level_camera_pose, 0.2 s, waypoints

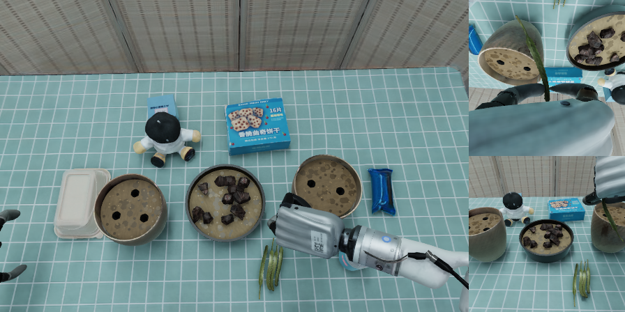R 111 648 158, 5 81 58, -100 8 -2, 4, tips 2 109 112, -8 119 139, -13 84 77, -31 89 70, -47 89 61. L -440 687 101, 35 81 47, -6 -48 87, 96, tips -1 70 144, 10 156 152, 17 85 87, 30 82 75, 47 84 65. Camera 861, -1 92 39, 100 1 0
R528662290505581558400508498004t500500500i500500500m500500500r500500500l500500500 L390672275535581547494452587096t500500500i500500500m500500500r500500500l500500500

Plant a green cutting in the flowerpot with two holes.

R532654295507571570401500511000 L390672275535581547494452587095
